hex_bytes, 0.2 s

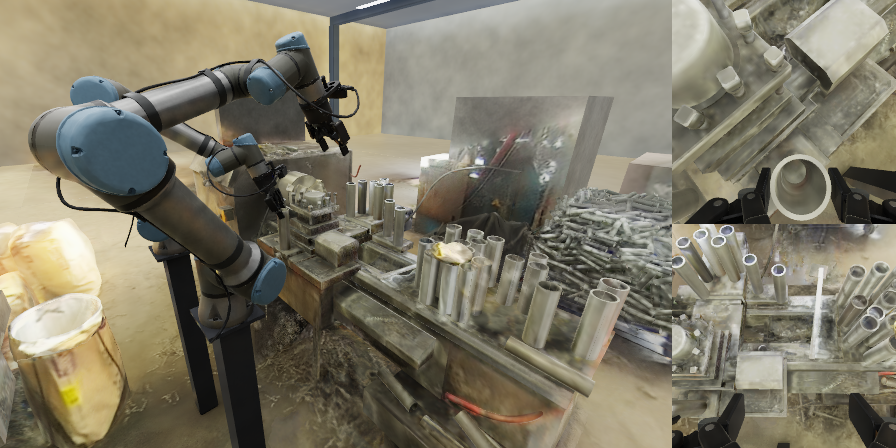R 0 144 946, 37 87 33, 65 1 -76, 88. L -208 414 1151, 42 91 -2, -5 0 -100, 53. Camera 1496, 0 37 93, 100 0 0

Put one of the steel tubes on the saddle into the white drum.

8008008008008008000007FA800803800800800DC6
